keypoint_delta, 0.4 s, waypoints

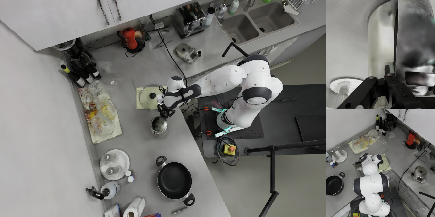R 4 1131 302, -22 86 -47, 90 -1 -43, 40. Camera 1322, 0 95 31, 100 0 0

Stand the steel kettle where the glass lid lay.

R505500495476499512527500491
